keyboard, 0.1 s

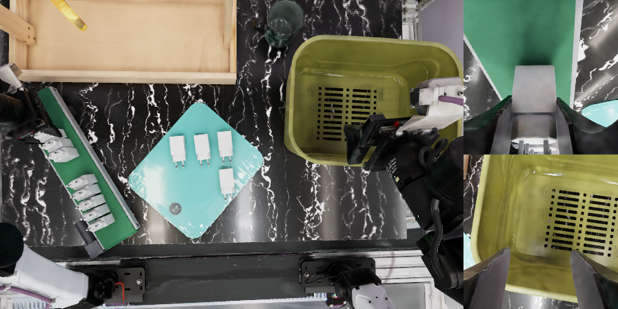R 253 459 55, -8 62 78, 99 0 10, 57. L -409 651 56, 3 100 -6, 91 0 42, 36. Camera 741, 4 100 1, 100 -4 0

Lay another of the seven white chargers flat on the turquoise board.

R> x1 L> d8 r12 w5 i3 e1 j2 x11
